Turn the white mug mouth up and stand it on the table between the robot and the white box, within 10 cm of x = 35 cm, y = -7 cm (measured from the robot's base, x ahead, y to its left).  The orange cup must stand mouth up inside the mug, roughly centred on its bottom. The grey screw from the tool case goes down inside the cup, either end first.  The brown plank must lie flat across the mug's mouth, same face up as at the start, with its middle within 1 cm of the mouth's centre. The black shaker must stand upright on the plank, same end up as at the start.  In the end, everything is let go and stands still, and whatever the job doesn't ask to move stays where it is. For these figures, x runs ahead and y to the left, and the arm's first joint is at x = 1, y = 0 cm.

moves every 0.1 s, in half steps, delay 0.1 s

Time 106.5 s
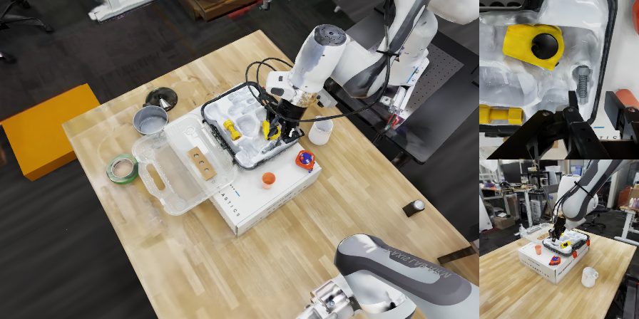C563 R526707374475596485555501417034e617580442

R505500503
R503506503500500500484
R502512506500498500484
R500516506500498500488
R498520507500496500482
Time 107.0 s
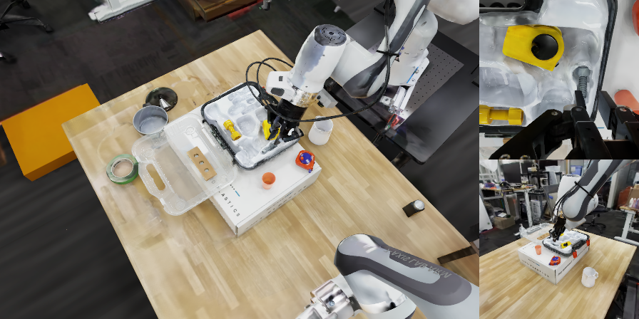C563 R526708374475596485556501417020e617580442

R495522506500496500485
R492524502500496500485
R492528500501496502488
R491530498
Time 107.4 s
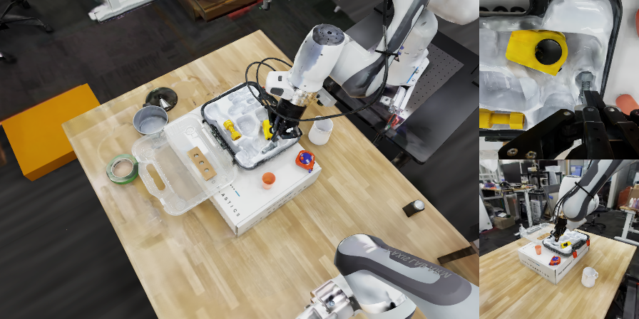C563 R526709375476596485557501418003e617581442

R493530498
R493532498
R493532498
R493530498
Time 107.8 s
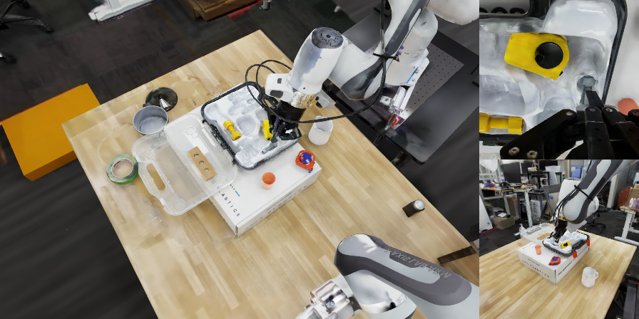C563 R526711375476596485557501418000e615581441

R493530498
R493528498
R493528498
R493528498
